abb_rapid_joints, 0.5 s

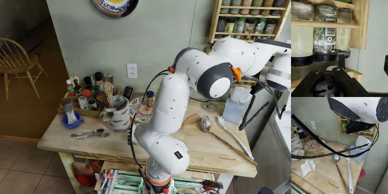R joints -44 10 -18 -108 78 81 -124, 498 -330 417, 73 66 -18, -68 74 -5, 54. Camera -499 -13 979, 76 11 -64, 14 -99 0
MoveAbsJ [-44.0,10.0,-17.8,-107.7,77.9,81.2,-123.9], vmax, fine, tool0;
g_MoveTo 54.1;

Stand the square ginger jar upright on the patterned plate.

MoveAbsJ [-53.2,39.0,-16.9,-63.8,87.1,72.9,-106.5], vmax, fine, tool0;
g_MoveTo 54.0;
